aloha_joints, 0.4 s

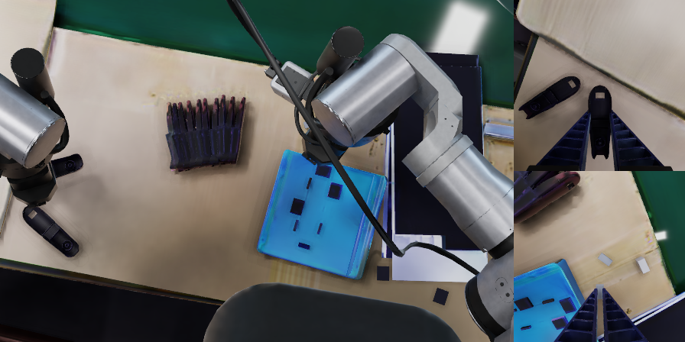R joints -58 -20 48 -71 -49 84 -102, 409 -36 36, 6 15 -99, 89 -45 -1, 9. L joints -16 51 -15 -104 46 99 -54, 284 360 41, -9 16 -98, 88 48 -1, 27. Camera 125 22 1117, 20 3 -98, 16 -99 0
[-0.276, 0.884, -0.269, -1.820, 0.802, 1.735, -0.951, 0.26, -1.021, -0.347, 0.831, -1.241, -0.855, 1.464, -1.784, 0.09]

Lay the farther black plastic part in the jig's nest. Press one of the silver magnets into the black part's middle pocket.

[-0.435, 0.932, -0.515, -2.045, 0.819, 1.777, -0.833, 0.15, -0.936, -0.620, 0.762, -1.552, -0.951, 1.540, -1.915, 0.01]
